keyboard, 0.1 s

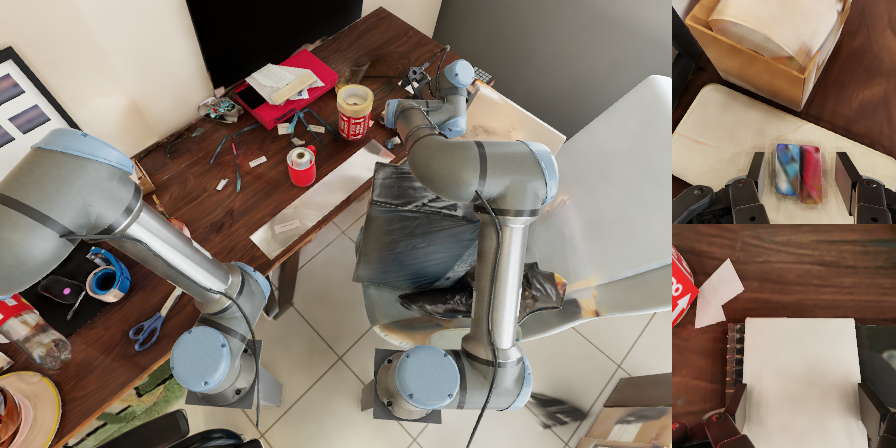R 241 1001 927, -34 88 33, 69 0 72, 75. L -642 1000 553, 26 85 46, 87 -1 -49, 49. Camera 1032, 1 89 46, 100 -2 0

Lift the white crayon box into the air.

R> x39 L> r3
